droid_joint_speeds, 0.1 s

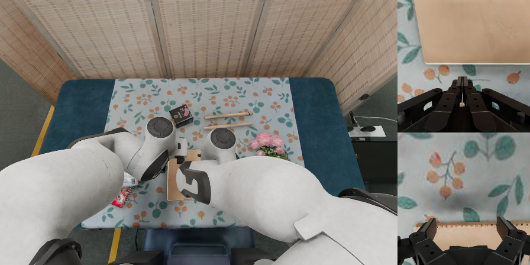R joints 33 14 -6 -148 24 163 49, 406 -56 42, 1 11 -99, -100 0 -1, 85. L joints -20 11 3 -144 16 151 12, 429 126 61, -1 15 -99, -100 -1 1, 1. Camera 194 -26 878, 41 0 -91, -3 -100 -1

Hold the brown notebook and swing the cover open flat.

[-0.03, 0.09, 0.05, 0.02, 0.09, 0.07, -0.08, 0.00, -0.01, 0.10, 0.01, 0.01, 0.04, 0.09, -0.04, 1.00]
